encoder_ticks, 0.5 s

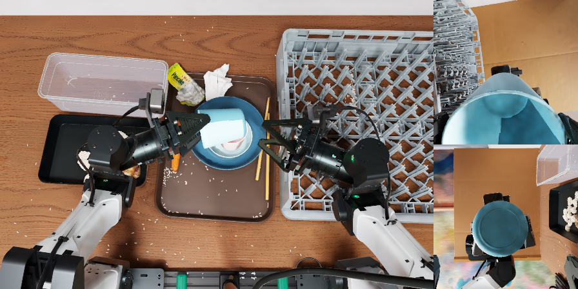R joints 9 69 21 49 -59 92, 274 -67 255, 40 92 -1, -1 0 -100, 90. L joints -9 76 26 54 60 -86, 294 56 260, 36 -93 2, -14 -4 99, 75. Camera 16 29 913, 34 0 -94, 0 -100 0
2152,2837,2283,2606,1378,3094,90,1941,2916,2340,2658,2735,1071,75

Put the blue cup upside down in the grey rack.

2240,2881,2320,2607,1467,3091,90,1941,2916,2340,2658,2735,1071,34
